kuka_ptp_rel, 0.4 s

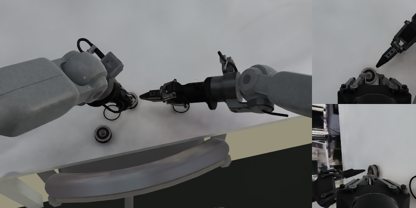R joints 1 51 -85 62 146 -25 -30, 538 -33 43, 28 86 -42, -12 -40 -91, 6. L joints -29 -77 108 -72 -97 24 6, 542 1 47, 19 -33 -92, -87 -50 0, 28. Camera 119 26 1093, 35 -8 -93, -22 -98 0

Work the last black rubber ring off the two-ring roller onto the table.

R: PTP_REL {A1 -1.21, A2 0.88, A3 -0.22, A4 -2.14, A5 -0.63, A6 -0.19, A7 -1.57}
R: GRIP(5.9)
L: PTP_REL {A1 0.76, A2 -0.29, A3 0.09, A4 0.82, A5 0.24, A6 -0.29, A7 0.18}
L: GRIP(28.2)
